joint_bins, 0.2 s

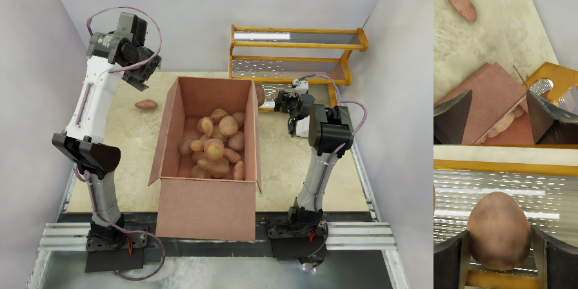R joints -11 125 57 55 -13 0, 539 -369 41, 97 4 -24, 3 -100 -4, 69. L joints -20 120 144 -79 -18 -71, 461 163 292, 61 11 -79, 68 -58 45, 67. Camera -122 -17 859, 48 -4 -88, -6 -100 1

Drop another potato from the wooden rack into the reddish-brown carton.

127 126 128 127 126 127 80 151 147 126 133 151 109 196
